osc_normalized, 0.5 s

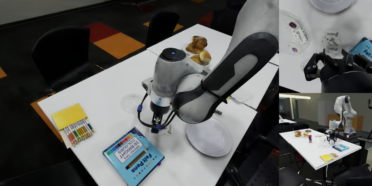R 495 210 23, 0 -1 -100, -66 75 0, 73. Camera 250 526 597, 53 -46 -71, -59 -80 7

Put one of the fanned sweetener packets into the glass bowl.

[-0.003, 0.002, -0.075, 0.000, 0.000, 0.000, -0.66]
